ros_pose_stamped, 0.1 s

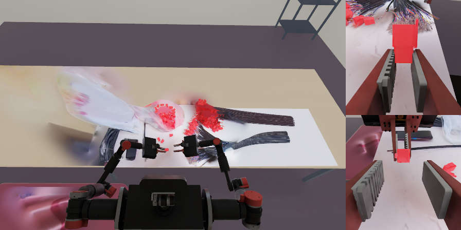R 434 -59 122, 0 92 -38, 100 0 0, 34. L 432 23 91, 4 -89 -46, -100 -8 5, 13. Camera -121 -21 1331, 57 -1 -82, 0 -100 2
right_pose: {position: {x: 0.4337, y: -0.0587, z: 0.1224}, orientation: {x: -0.589, y: -0.587, z: -0.394, w: 0.392}}
right_gripper: {position: 0.0345}
left_pose: {position: {x: 0.4322, y: 0.0229, z: 0.0910}, orientation: {x: 0.636, y: -0.571, z: 0.365, w: 0.368}}
left_gripper: {position: 0.0129}

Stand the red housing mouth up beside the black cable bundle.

right_pose: {position: {x: 0.4339, y: -0.0398, z: 0.1163}, orientation: {x: -0.592, y: -0.584, z: -0.392, w: 0.393}}
right_gripper: {position: 0.0348}
left_pose: {position: {x: 0.4327, y: 0.0196, z: 0.0923}, orientation: {x: 0.590, y: -0.589, z: 0.389, w: 0.392}}
left_gripper: {position: 0.0000}
